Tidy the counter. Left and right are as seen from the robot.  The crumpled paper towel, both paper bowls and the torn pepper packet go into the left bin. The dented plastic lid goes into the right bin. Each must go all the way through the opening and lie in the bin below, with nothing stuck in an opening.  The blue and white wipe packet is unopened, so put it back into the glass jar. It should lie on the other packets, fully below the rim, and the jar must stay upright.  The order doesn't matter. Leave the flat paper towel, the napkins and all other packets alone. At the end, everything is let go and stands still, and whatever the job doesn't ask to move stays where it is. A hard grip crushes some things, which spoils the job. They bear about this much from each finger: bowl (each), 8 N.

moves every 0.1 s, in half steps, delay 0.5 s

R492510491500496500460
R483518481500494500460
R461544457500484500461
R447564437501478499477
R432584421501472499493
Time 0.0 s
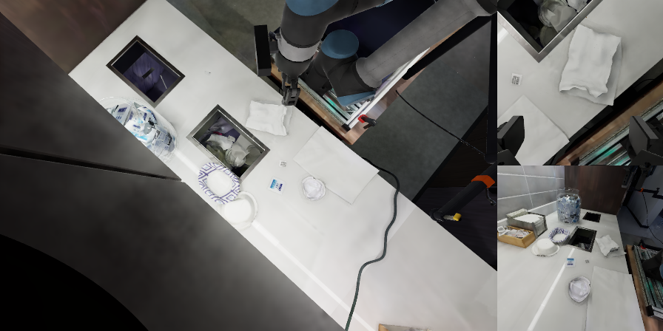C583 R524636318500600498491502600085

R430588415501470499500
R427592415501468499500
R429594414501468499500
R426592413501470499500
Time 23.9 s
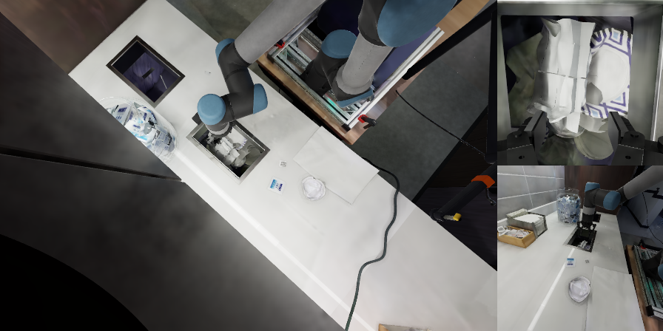C583 R476712305500600500567500575052

R631500440500464500500
R628500439500466500500
R630500441500466500500
R630498441500466500500
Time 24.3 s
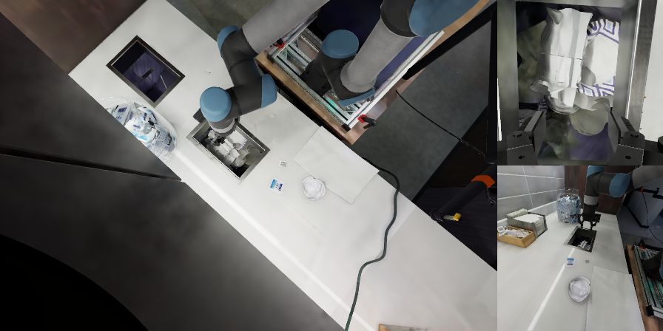C583 R483698302501600500561499579052

R628504442500466500500
R622508445500468500500
R592538459500476500500
R564562473500484500500
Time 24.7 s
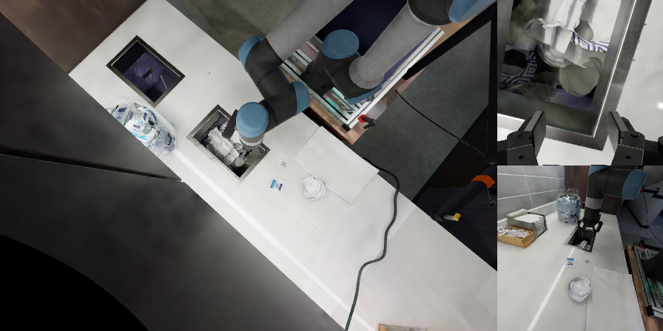C583 R506697291500600500543500590052

R529566488500492500500
R513552494
R500536500
R501530501
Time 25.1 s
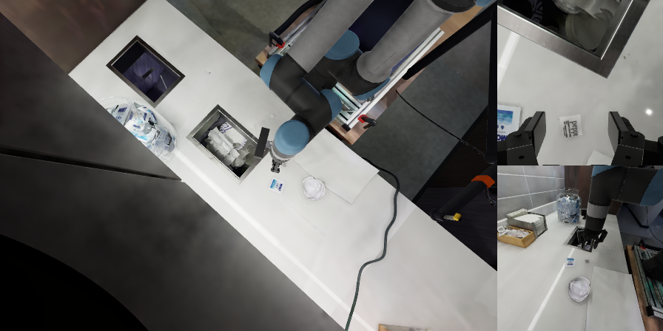C583 R526697282500600500526500597052

R501518501
R501510501
R500506500
R500504500
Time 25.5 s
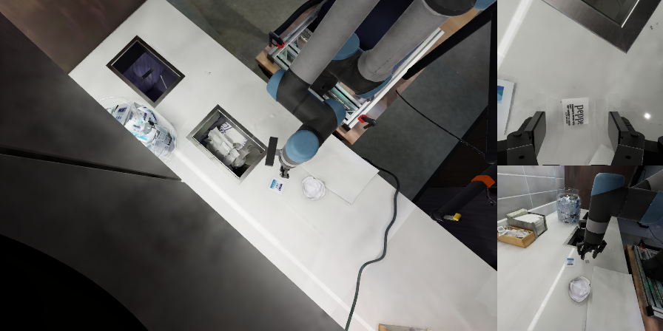C583 R534708278500600500518500598052

R500504500
hold
hold
hold
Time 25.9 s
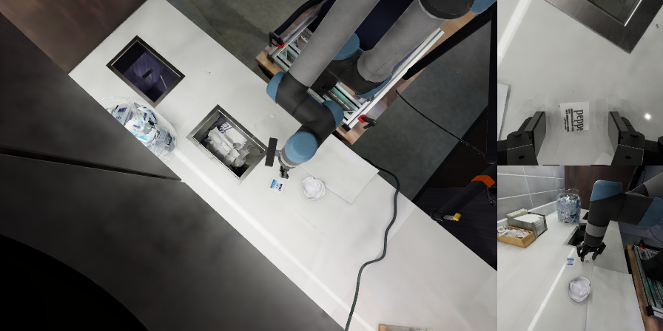C583 R535710278500600500518500598052

hold
hold
R500502500500500500490
R500504500500500500490
R500504500500500500491
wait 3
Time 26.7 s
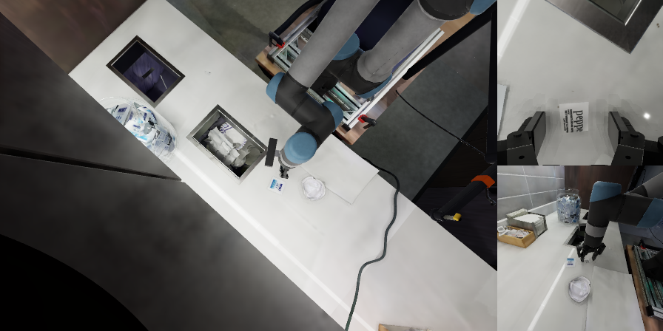C583 R535711278500600500518500598052

R501502501
R501504501
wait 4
R500500500500500500493
R500498500500500500493
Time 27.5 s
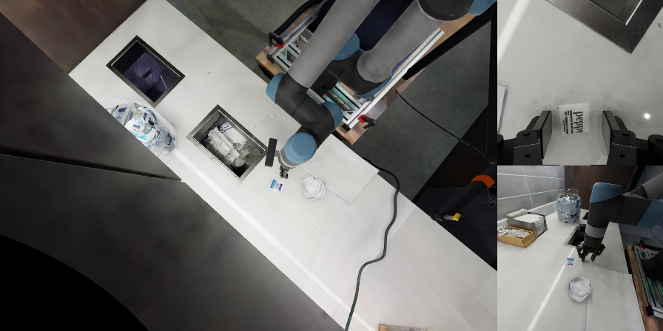C583 R535711278500600500518500598042

R500498500500500500493
hold
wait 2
R499498499500500500465
R499498499500500500465
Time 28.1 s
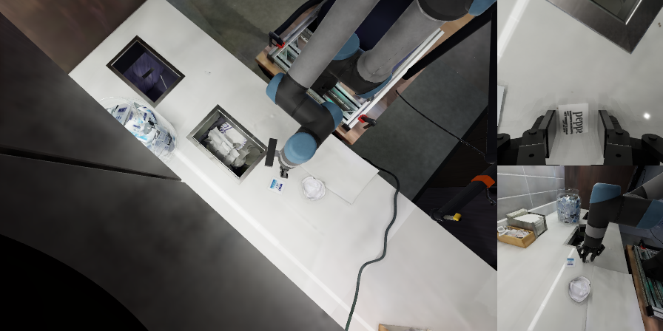C583 R535711278500600500518500598035

R499498499500500500466
R500500500500500500477
R500500500500500500477
R500500500500500500477
R500484500
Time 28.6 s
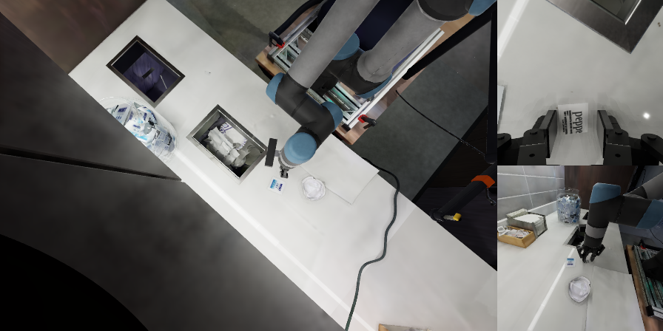C583 R535711278500600500518500598029

R500468500
R481446506500504500490
R462436512500506500490
R419454524500514500490
R390478533499518501490
